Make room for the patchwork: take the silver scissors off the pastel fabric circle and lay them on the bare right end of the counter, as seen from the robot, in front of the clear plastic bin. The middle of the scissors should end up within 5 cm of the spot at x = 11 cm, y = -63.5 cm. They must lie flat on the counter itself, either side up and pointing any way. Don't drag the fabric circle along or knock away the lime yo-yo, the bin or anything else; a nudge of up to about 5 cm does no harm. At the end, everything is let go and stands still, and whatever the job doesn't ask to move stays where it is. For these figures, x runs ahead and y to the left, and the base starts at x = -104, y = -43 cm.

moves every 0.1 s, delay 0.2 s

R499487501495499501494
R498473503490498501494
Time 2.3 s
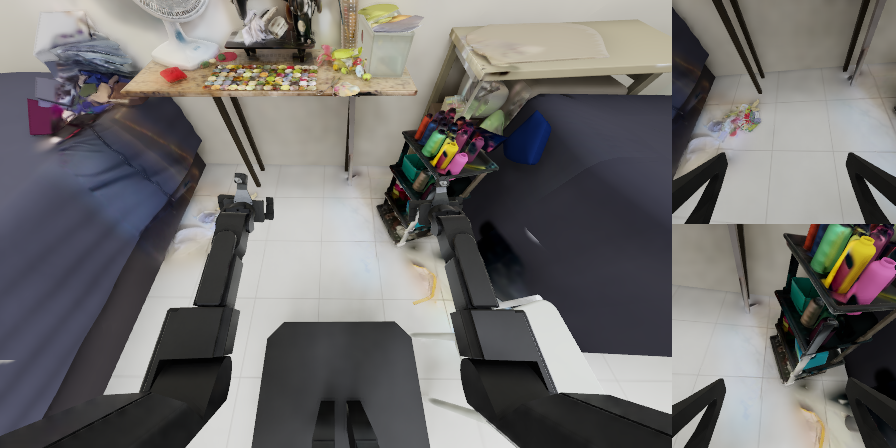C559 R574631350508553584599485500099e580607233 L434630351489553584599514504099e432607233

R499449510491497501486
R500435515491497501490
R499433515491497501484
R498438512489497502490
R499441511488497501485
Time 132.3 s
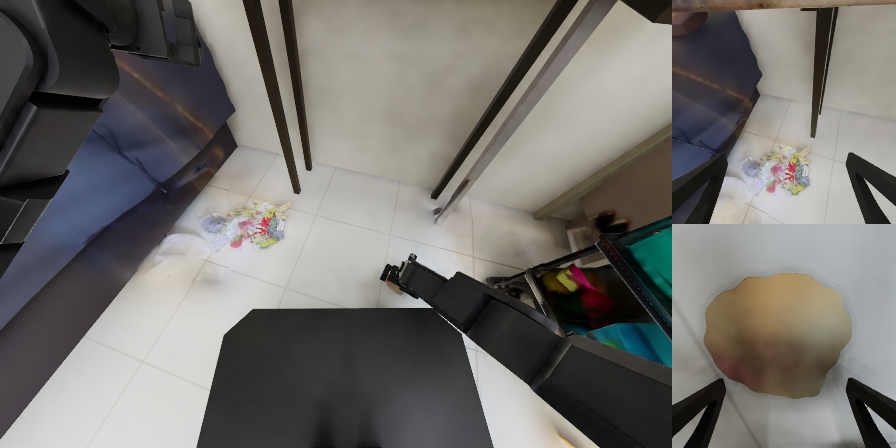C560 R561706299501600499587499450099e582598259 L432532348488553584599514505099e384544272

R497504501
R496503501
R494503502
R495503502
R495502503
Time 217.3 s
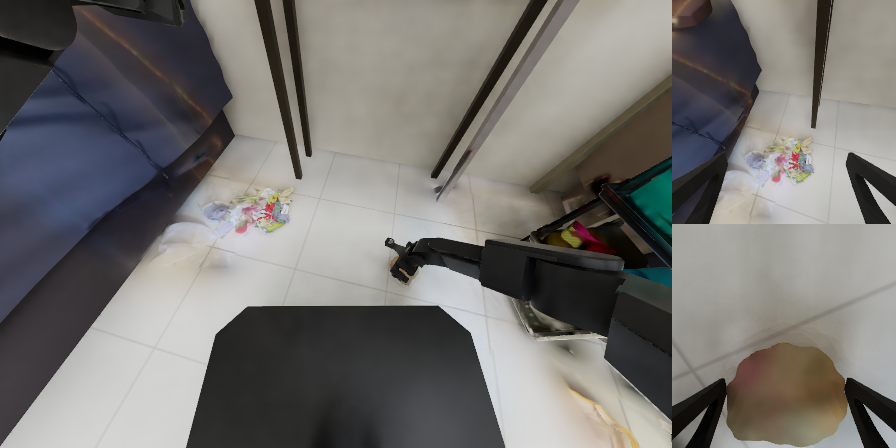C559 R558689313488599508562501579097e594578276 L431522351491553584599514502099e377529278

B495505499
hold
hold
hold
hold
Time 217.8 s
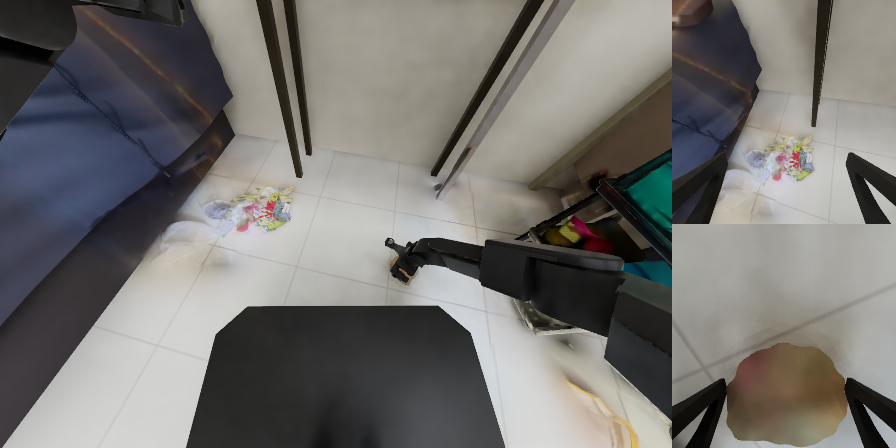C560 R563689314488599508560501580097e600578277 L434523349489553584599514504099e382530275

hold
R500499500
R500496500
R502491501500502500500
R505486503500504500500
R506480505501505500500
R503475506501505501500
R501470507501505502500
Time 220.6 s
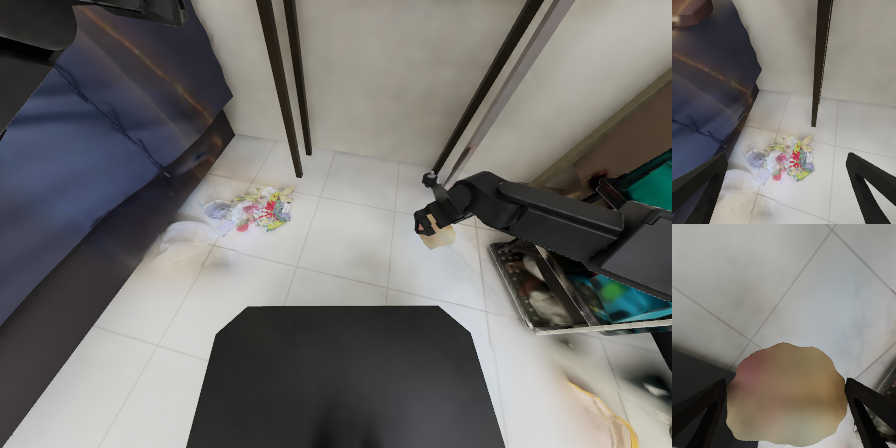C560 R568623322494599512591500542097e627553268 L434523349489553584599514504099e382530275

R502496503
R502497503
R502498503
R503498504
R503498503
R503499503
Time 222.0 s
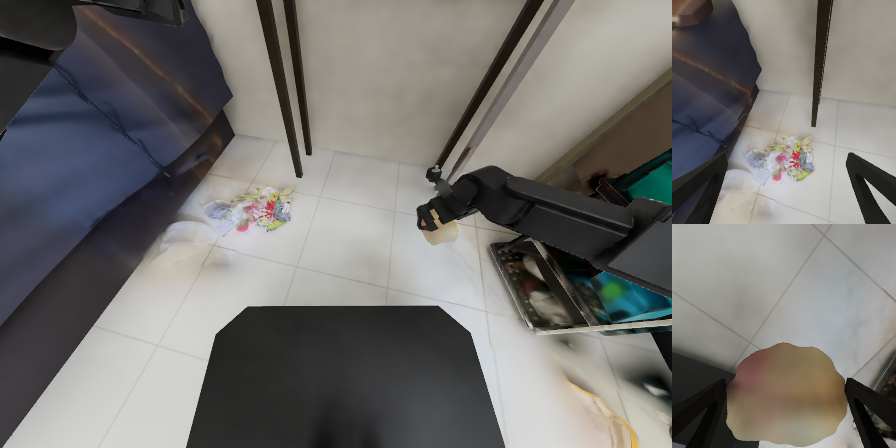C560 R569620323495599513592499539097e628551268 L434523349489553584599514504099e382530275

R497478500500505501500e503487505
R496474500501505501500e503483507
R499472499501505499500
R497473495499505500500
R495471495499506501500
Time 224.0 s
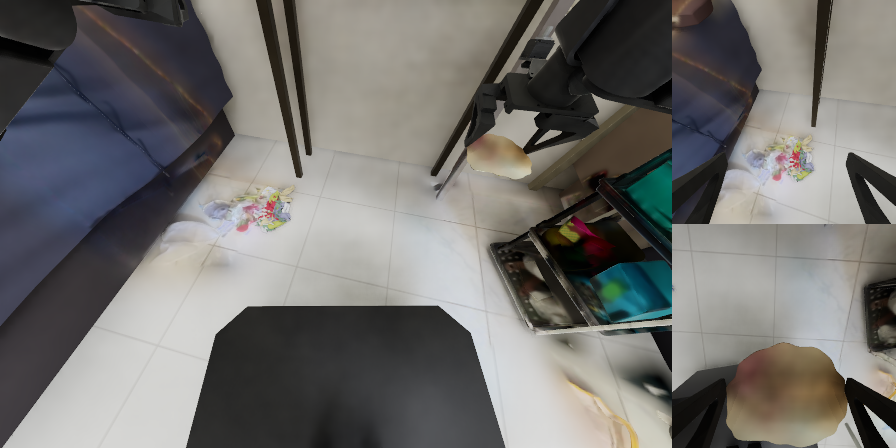C560 R571559324502599515598501483097e627508278 L434523349489553584599514504099e382530275

R497496500
R497501499
R496504500e496493503
R496505499e496494503
R498501501
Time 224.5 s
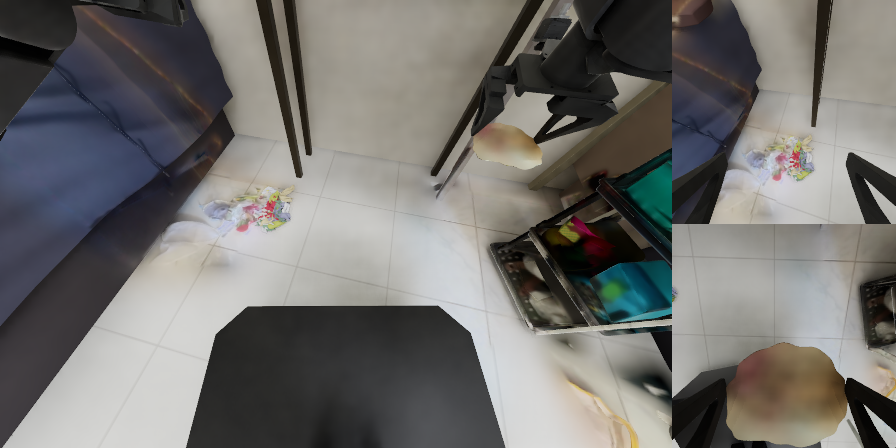C560 R570555324502599515598501480097e626503278 L434523349489553584599514504099e382530275

R498503501
R498503501
R498504500
R499503500
R500502500
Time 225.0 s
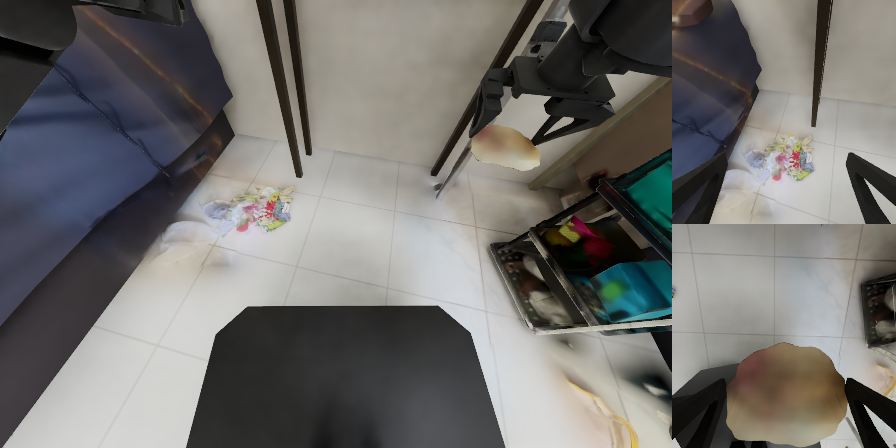C560 R569555324503599514598500481097e626501278 L434523349489553584599514504099e382530275

R499502500
hold
hold
hold
hold
Re499487497
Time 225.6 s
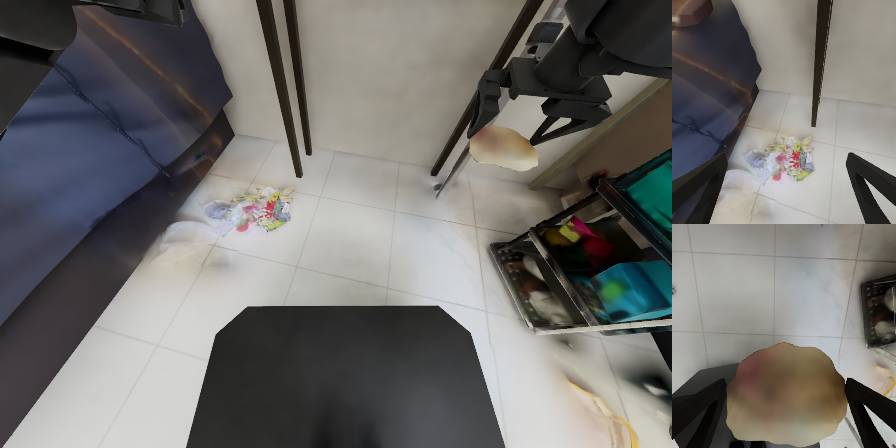C560 R569555324503599514598500482097e625500279 L434523349489553584599514504099e382530275

Re496473494
R503494503503501499500e493465492
R502496502e491464492
R504498502e488462492
R505496503e490470493
R505494505503502498500
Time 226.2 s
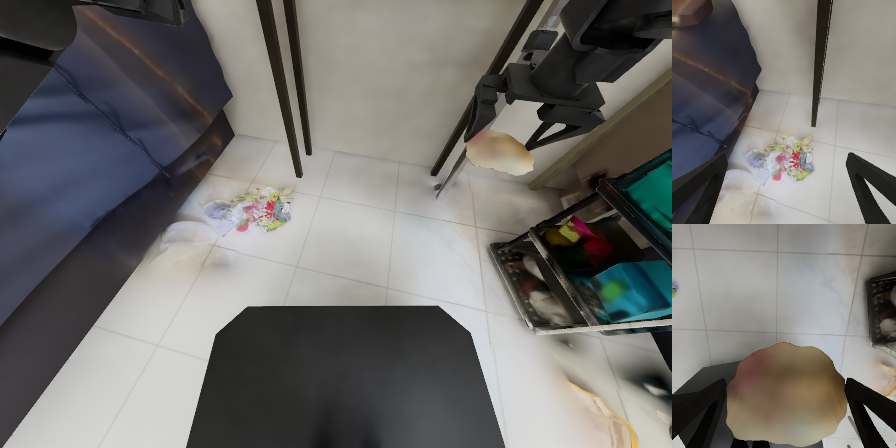C560 R568557323501599512598501481097e623490277 L434523349489553584599514504099e382530275

R503498505503501500500
R502499502
hold
hold
R499502499
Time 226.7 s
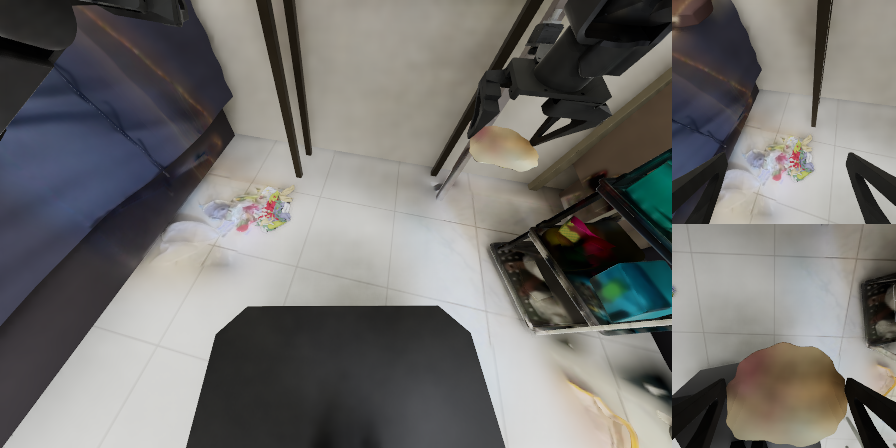C560 R569556324503599514598500481097e621485276 L434523349489553584599514504099e382530275

hold
hold
hold
hold
hold
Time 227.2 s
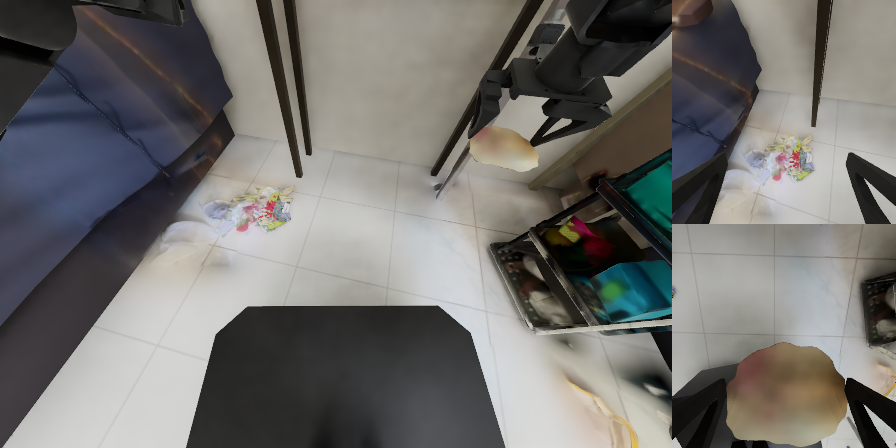C560 R569556324503599514598500480097e621483275 L434523349489553584599514504099e382530275

R500496499
R500492499
R499488500
R500487499e503504498
R500484499e504505498
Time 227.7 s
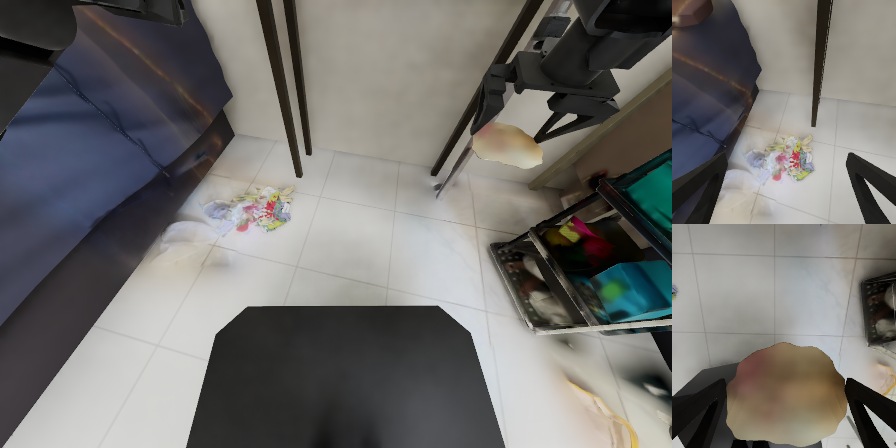C560 R569553323503599514598500480097e621482274 L434523349489553584599514504099e382530275

R497484499
R500484498501501500500
R502478499
R501474500e502495492
R502476500e501495494
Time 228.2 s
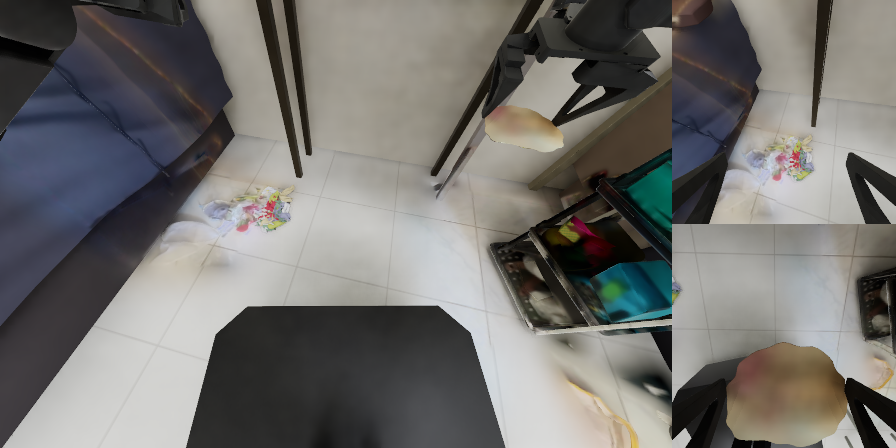C560 R569545322503599513598500479097e621480273 L434523349489553584599514504099e382530275

R499476500
R500471500
R501469501
R502471501501501499500
R503469502
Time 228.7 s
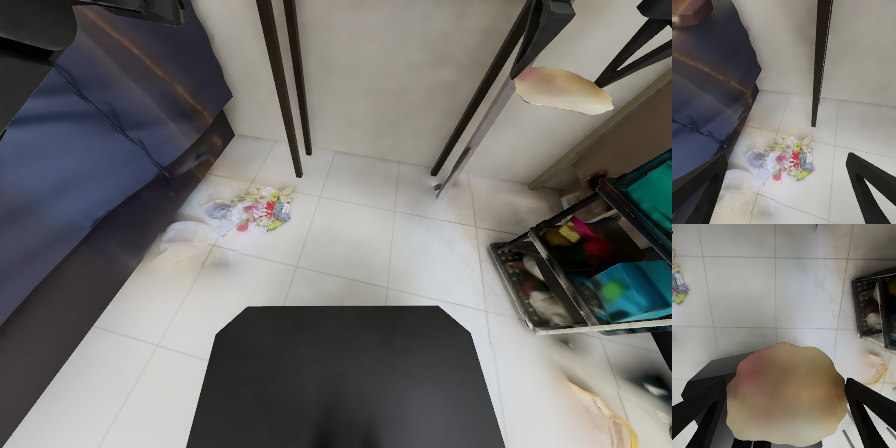C560 R569531321502599513598500479097e620473268 L434523349489553584599514504099e382530275

R503467503502502500500
R503466503503502500500
R504466503503502499500e489477482
R504466504e487476482
R505464504
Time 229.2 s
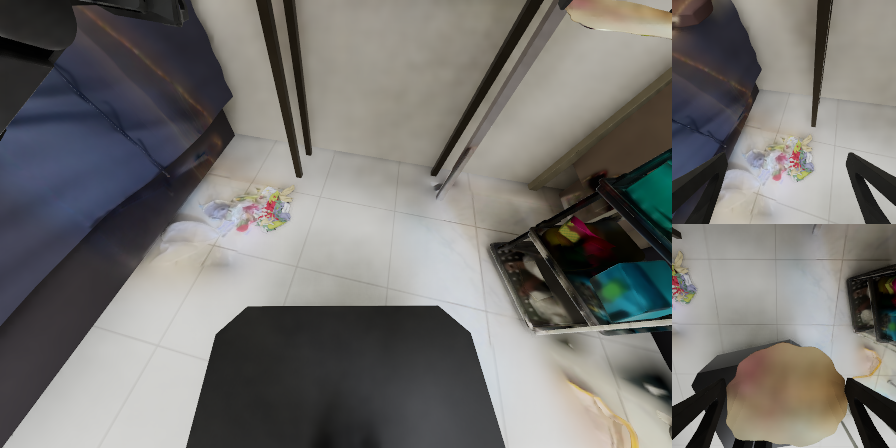C560 R570515321502599513598501478097e617463261 L434523349489553584599514504099e382530275

R507466506
R507466506501503500500
R508465508501504500500
R510465511501503500500
R514477515501503500500
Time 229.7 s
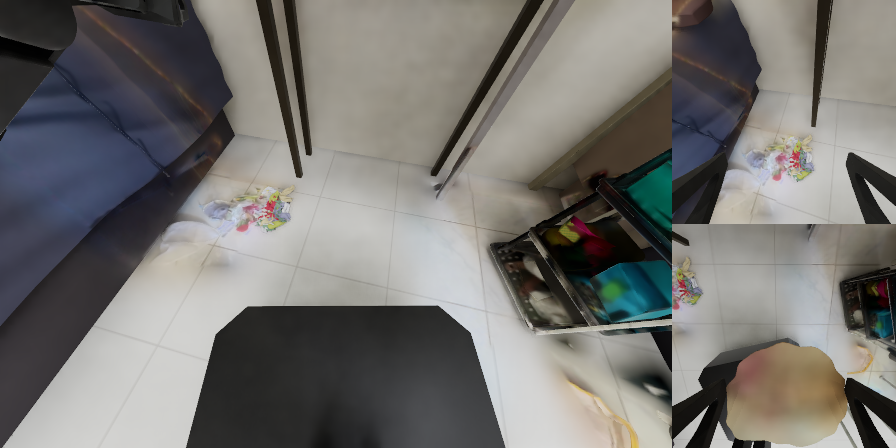C560 R571498322503599513598500478097e609451252 L434523349489553584599514504099e382530275

R511486512502504499500
R505492505
R506498508e502496507
R505495507
R505492505 L499496499e499497496
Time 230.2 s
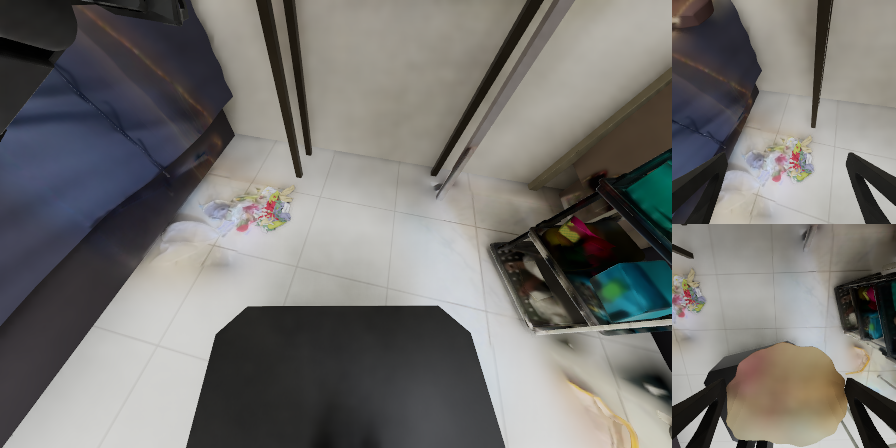C560 R574488326503599515597500476097e601444248 L434523349489553584599514504099e382530274

R503492503 L499496499
R502489501e501490502 L502495499e499490499
R508495511 L503488499e499490498
R509496512 L503489498
R507498507 L502493499
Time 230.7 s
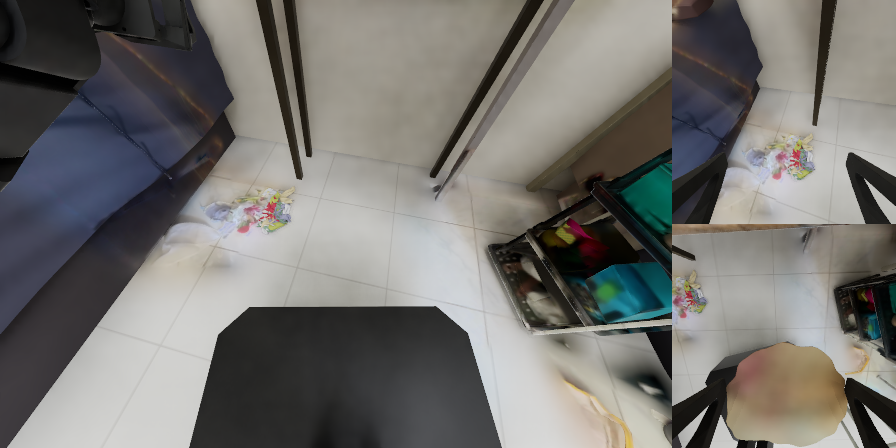C559 R574487328504599516597500476097e600443249 L432527349488554583599514505099e381533274

R504496502 L502494499
R503493501 L501495499
R510498512 L501495499
R510498512 L501495499
R507498507498502501500 L501497499
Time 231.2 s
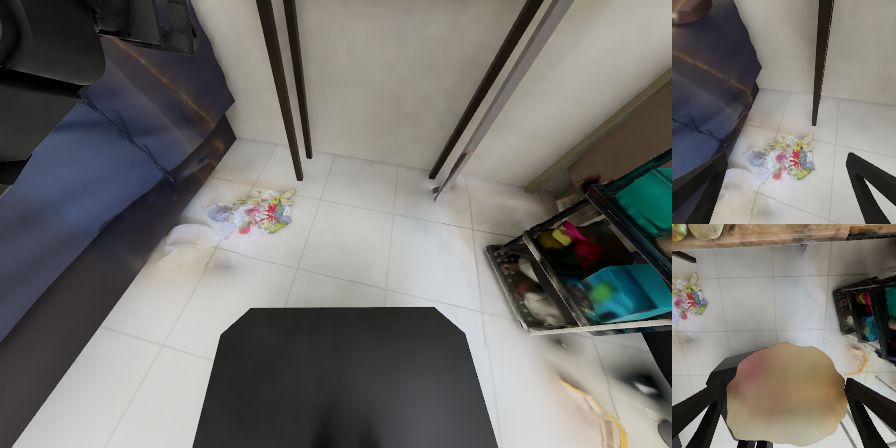C559 R576487328504599516597500475097e599444248 L433528348490554584599514503099e381533273

R504493501 L501499498
R510496512 L501495498
R510495512 L500493498
R508497507 L500494499
R511499513 L500496498
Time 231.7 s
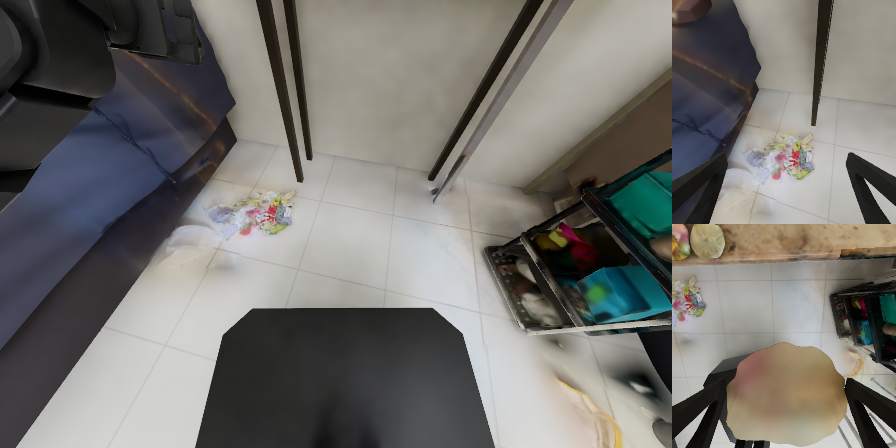C560 R577491335504599515597499475097e599447254 L433533350489553584599514504099e380537274

R511494512 L499494499
R515503518499503501500 L499495499
R510498512 L499498498
R514499518 L499496499
R515501523 L499497498
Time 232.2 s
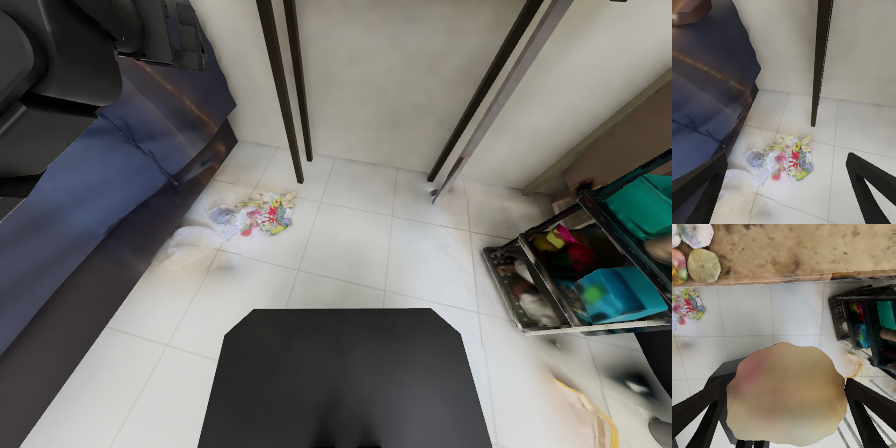C559 R584491342504599515597500476097e603448260 L436533351489553584599514504099e384536274

R518509527499503501500 L499496499
R511504516 L499498498
R509500516 L499497498
R510501520 L499498498
R512506524 L499498499
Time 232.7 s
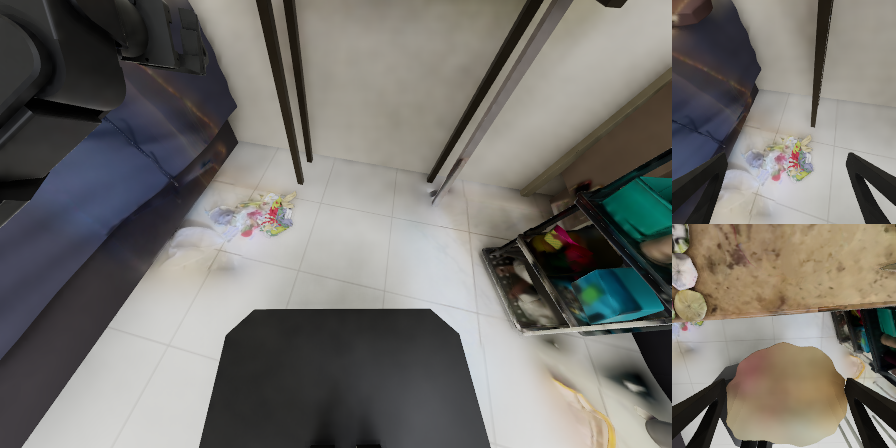C559 R590495351502599514596501474097e603452268 L436535351489553584599514504099e384537274

R512511522 L499498499
R507505514 L499498499
R506503512499502499500 L499498499
R506503513
R505506512
